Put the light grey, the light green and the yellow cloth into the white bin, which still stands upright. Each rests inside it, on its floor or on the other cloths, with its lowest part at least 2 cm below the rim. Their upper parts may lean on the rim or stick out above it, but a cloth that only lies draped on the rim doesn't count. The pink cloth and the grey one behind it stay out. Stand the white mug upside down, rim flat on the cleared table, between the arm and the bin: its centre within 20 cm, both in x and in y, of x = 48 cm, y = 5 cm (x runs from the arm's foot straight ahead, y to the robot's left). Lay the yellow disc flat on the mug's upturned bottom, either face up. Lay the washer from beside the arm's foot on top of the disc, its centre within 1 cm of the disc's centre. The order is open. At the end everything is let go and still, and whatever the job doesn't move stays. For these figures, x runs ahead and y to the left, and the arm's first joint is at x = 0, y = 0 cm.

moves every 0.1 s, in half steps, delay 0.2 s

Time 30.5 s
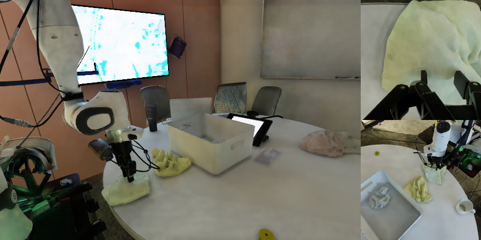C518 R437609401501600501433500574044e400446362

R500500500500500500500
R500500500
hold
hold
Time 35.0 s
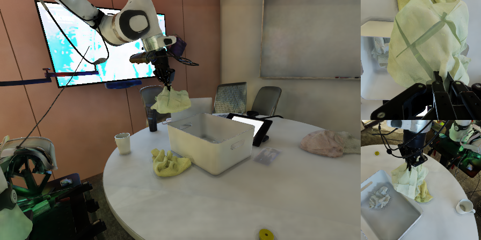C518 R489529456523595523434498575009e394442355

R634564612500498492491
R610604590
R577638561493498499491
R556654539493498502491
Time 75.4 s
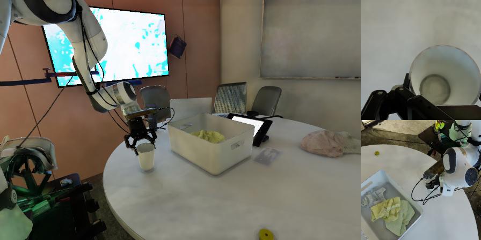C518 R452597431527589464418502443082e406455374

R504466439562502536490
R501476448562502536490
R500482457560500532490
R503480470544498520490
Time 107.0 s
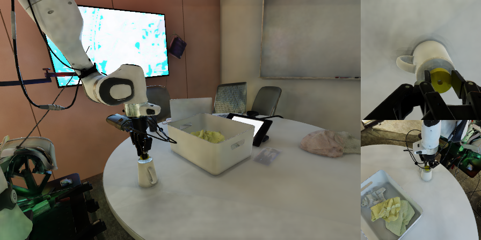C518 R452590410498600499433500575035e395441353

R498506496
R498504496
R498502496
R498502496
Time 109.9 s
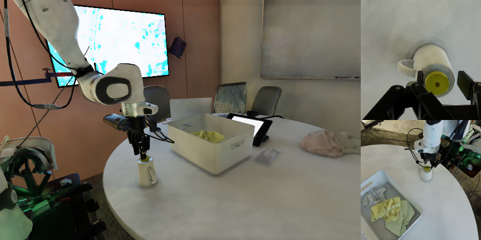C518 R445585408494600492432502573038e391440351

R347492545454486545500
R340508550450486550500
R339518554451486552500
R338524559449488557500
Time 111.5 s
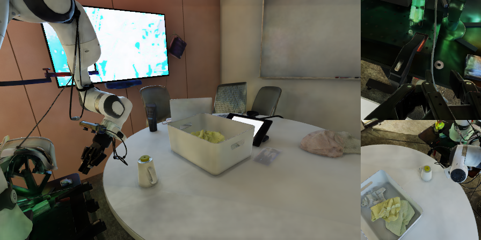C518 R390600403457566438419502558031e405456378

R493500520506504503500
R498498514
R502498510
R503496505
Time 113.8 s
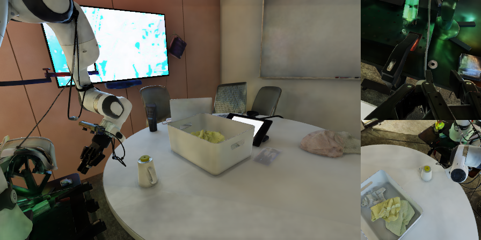C518 R387601403455565439420500560031e404456378

R462548458
R467546468
R473544476500502503500
R481542485
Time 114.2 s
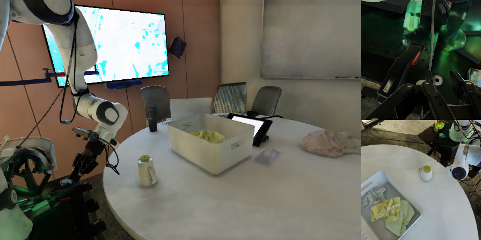C518 R382605394454563437419501559031e404457379

R484542494
R489536501
R493530505
R497524506
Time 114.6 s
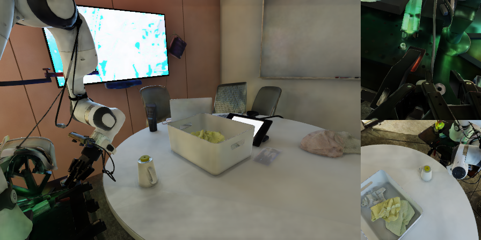C518 R380608392454562437419500559031e405459381

R499520507
R499518507
R499518507
R499516504
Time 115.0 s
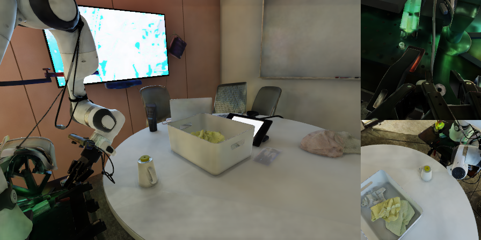C518 R379609392454562437420500559031e406460381

R499512504
R500506503
hold
R503500503
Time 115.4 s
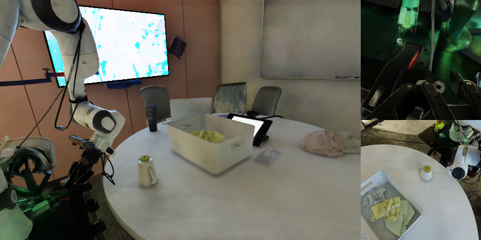C518 R379611392453563438420500560031e406460382

R504498504
R503498503
hold
hold
hold
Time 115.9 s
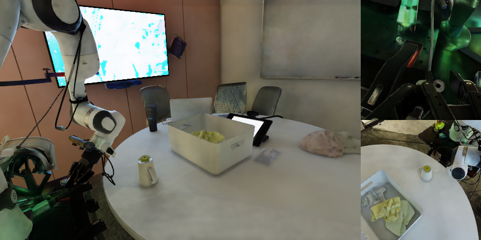C518 R379611393453563438420500560031e407461382

hold
R501502499
R503508500
R503512500
R503516503
R503514503
R503512503
R503508500
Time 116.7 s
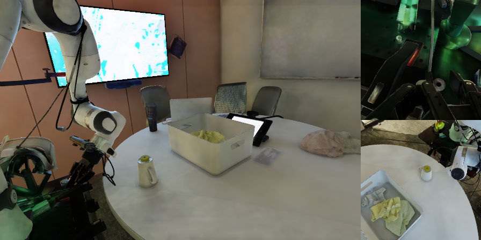C518 R379612393453562438420500560031e407462383

R503506500
R503506500
R503504500
R503504500
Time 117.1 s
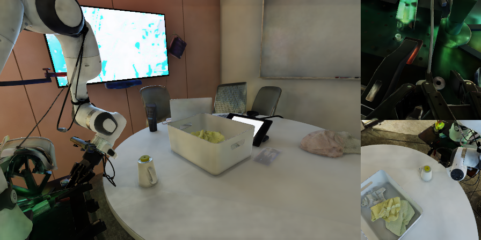C518 R379613393452562438420499560031e407462383

R503504500
R503504500500498497469
R503504500500498497469
R503504500500500497472
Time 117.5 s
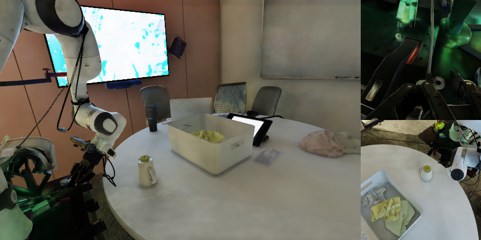C518 R379613393453562438420499560029e407462383

R504504496500500497481
R504504496500500497483
R504504496500500497483
R504504496500500497483
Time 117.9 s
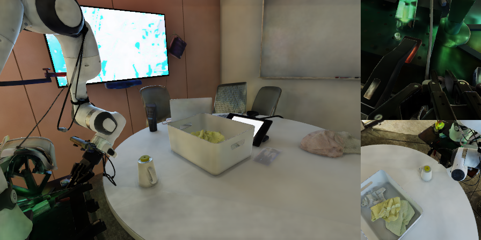C518 R379612394453563438420499560018e407461383

R504504496
R504504496
R504504496
R504504496
R504504496
R504504496
R504504496
R504504496
R504504496
R504504496
R504504496
R504504496
R503488497
R501474499
R504458504
R509442511
R520420526
R529404539
R540394549
R548392551
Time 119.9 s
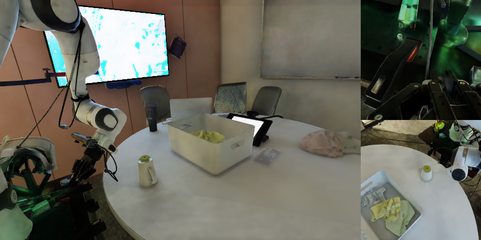C518 R382607397454563437419500559018e405459381

R571386547
R593382543
R617382537
R631384534
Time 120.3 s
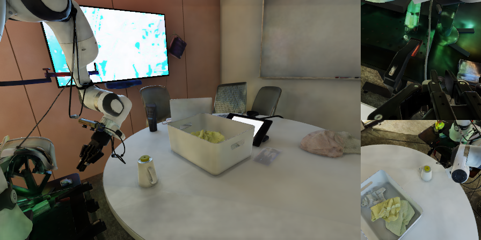C518 R391593406455564438419500559018e403455377

R643402529
R650418524
R658448518
R661472515
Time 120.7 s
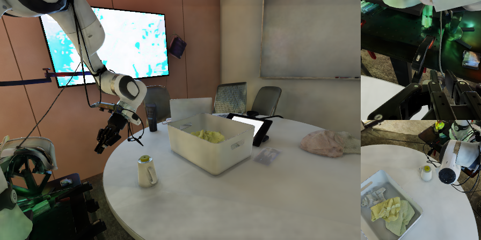C518 R415577412455565439420501559018e407455374

R664494512495500506490
R665508513495502506490
R654514514495502506490
R642516515495500506490
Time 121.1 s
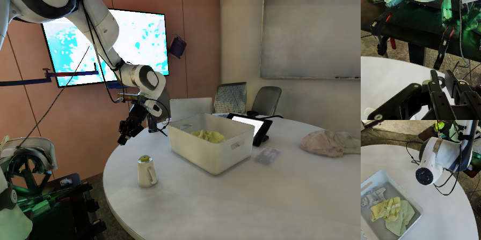C518 R439575413456565439420501560018e414461376

R600532511496500507490
R563548511496500507490
R530538508497500506490
R513522504496500504490
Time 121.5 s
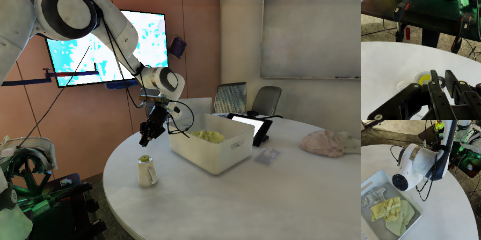C518 R454580415455565439420501560018e422469379

R506502503
R504488501
R503484500
R501484499
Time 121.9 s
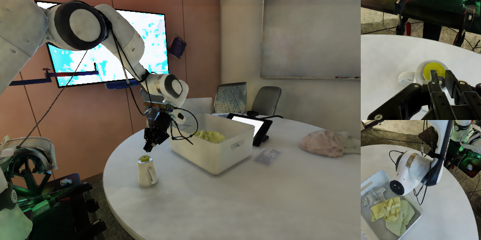C518 R455585415454564438420500560018e424474381

R501488499
R500494497
hold
hold
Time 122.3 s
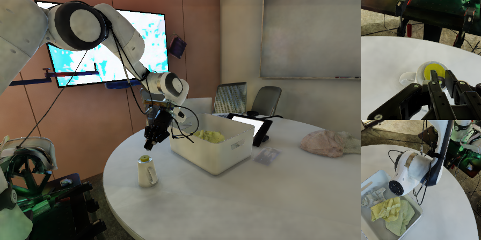C518 R456583415454563438420501560018e424474381

hold
hold
hold
hold
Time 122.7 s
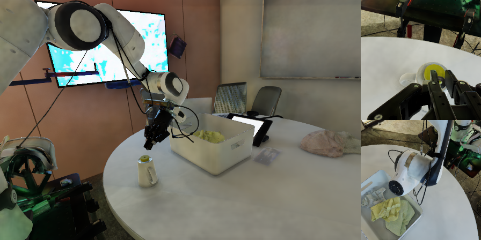C518 R456583415454563438420500560018e425475381

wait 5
R491506489
R485512478
R477518469
R475522462
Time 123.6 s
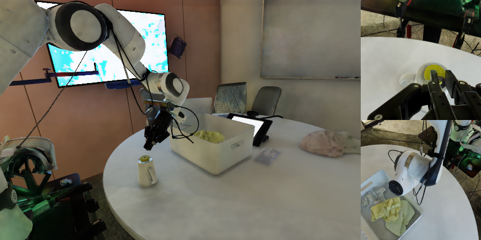C518 R455583414453562437420500560018e425475381

R478520467
R483514474
R491508484
R494506489504500496490
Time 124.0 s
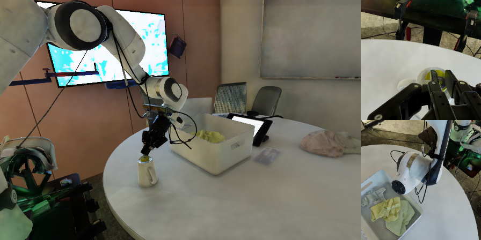C518 R452588411452561437420499560018e425474380

R497502492504500496490
R497500495504500496490
R497500495504500496490
R497500495504500496490
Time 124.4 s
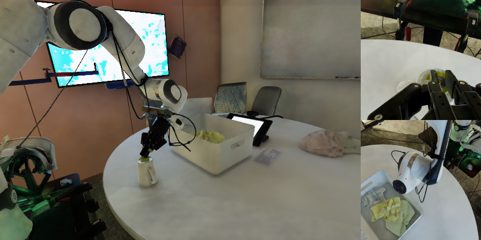C518 R452588410452561437420499560018e425474380

R497500495504500496490
R497500495504500496490
R497500495
R497500495
R497500495
hold
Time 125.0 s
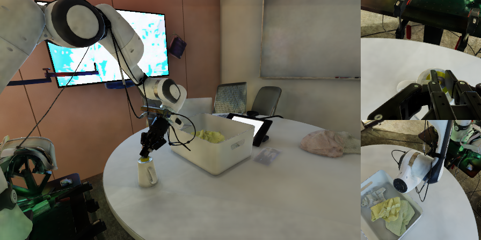C518 R452588410453563438420500560018e424472379

hold
hold
hold
hold
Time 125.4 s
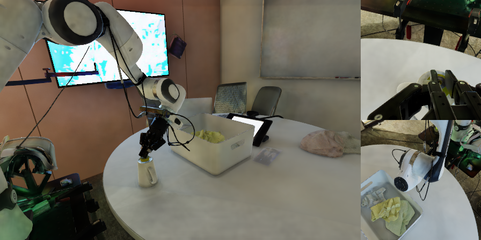C518 R451588409454563438420500560018e424471379

R503500503500500500514
R503500503500500500512
R503500503500500500512
R503500503500500500505
hold
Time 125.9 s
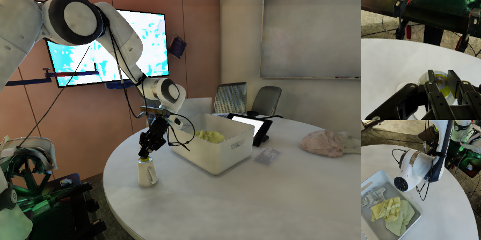C518 R451588409454563438420500560030e424471379

hold
hold
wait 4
R503484503
R503466505
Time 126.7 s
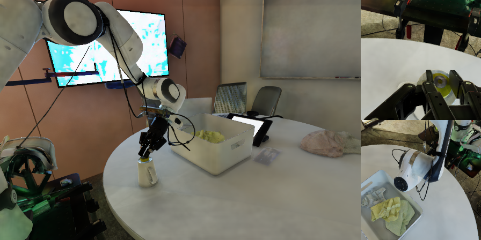C518 R452588409454563438420500560030e424471379

R508448512499500501540
R509432516499500501540
R516414527499500501540
R522402538499500501540
